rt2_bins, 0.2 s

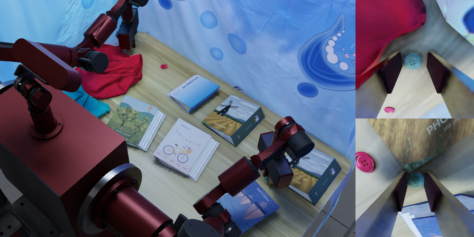R 505 -327 14, 2 0 -100, -57 -82 -1, 26. L 641 434 13, 0 -1 -100, 85 53 0, 37. Camera -256 -593 1300, 46 40 -79, 65 -76 0

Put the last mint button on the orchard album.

0 128 128 128 128 128 128 201 128 129 127 128 128 128 152
